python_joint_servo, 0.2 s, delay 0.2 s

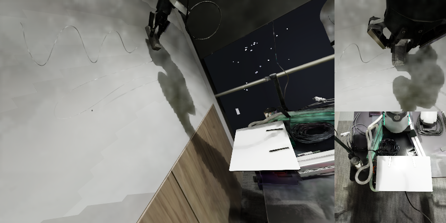R joints -3 -20 -9 -111 22 141 -18, 612 -99 695, 79 12 -60, 0 -98 -19, 50. Camera 238 599 437, 60 -78 -17, -76 -48 -45
arm.servo_j([-0.050, -0.343, -0.154, -1.945, 0.386, 2.468, -0.314])
arm.gripper.move(0.050)

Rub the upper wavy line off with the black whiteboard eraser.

arm.servo_j([-0.042, -0.315, -0.155, -1.898, 0.426, 2.438, -0.340])
arm.gripper.move(0.010)
